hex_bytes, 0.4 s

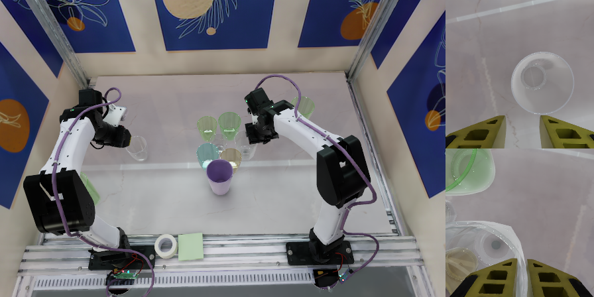R 105 849 550, -10 94 31, 98 4 20, 6. L -350 808 518, 10 93 34, 98 -4 -19, 24. Camera 948, -1 86 51, 100 2 0

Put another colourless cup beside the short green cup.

7FC7FE8038047F47F5FFF8037FE7FF800800800BB5
